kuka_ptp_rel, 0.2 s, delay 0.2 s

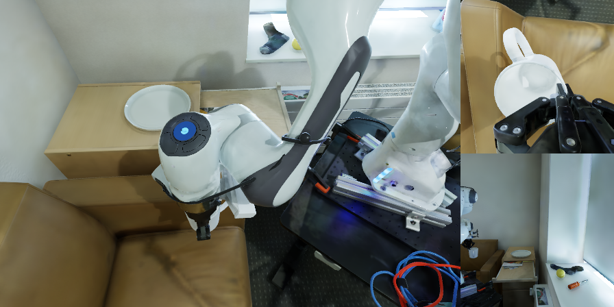R joints 34 25 24 -123 -21 144 26, 306 480 169, 3 -2 -100, -72 69 -4, 6. Camera 112 624 761, 37 -47 -80, -79 -62 0

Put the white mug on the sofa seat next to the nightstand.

PTP_REL {A1 4.19, A2 8.41, A3 -1.68, A4 7.21, A5 -2.65, A6 0.75, A7 1.25}
GRIP(0.4)
